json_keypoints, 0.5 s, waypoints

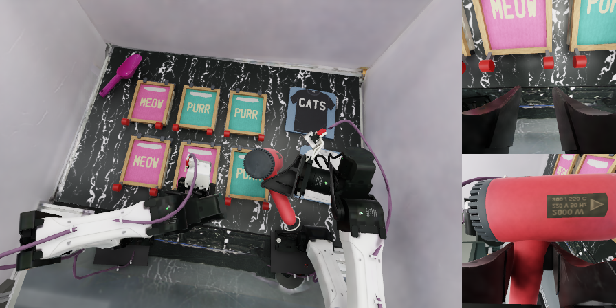R 152 -142 281, 30 92 -26, 25 -33 -91, 54. L 109 51 147, 49 -6 -87, -12 -99 0, 48. Camera 38 -43 856, 30 0 -95, 4 -100 1
{"right": {"points": [116.2, -252.4, 311.5, 142.5, -129.7, 314.0, 161.0, -154.4, 247.2]}, "left": {"points": [50.7, 58.2, 251.0, 105.4, 17.3, 146.7, 113.5, 84.6, 146.6]}}

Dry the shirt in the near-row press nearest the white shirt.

{"right": {"points": [116.4, -263.0, 314.4, 157.3, -148.0, 299.2, 167.4, -170.4, 251.5]}, "left": {"points": [43.6, -1.8, 221.8, 107.3, -40.7, 121.8, 112.7, 27.5, 122.1]}}
